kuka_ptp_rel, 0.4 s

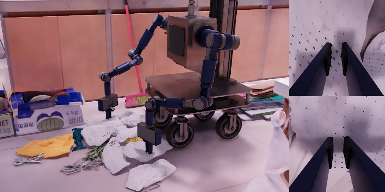R joints -62 76 65 -48 24 71 -114, 444 -330 39, 0 0 -100, 84 54 0, 14. L joints -98 -87 145 -77 -8 79 105, 341 213 35, 0 0 -100, -37 93 0, 14. Camera 906 1671 960, -32 -88 -34, -94 35 0

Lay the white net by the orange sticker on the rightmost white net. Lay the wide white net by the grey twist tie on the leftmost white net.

R: PTP_REL {A1 -3.08, A2 -6.58, A3 -1.48, A4 -20.07, A5 3.93, A6 13.27, A7 6.45}
R: GRIP(0.0)
L: PTP_REL {A1 0.28, A2 3.09, A3 -1.59, A4 -10.21, A5 -1.55, A6 7.82, A7 0.39}
L: GRIP(0.0)
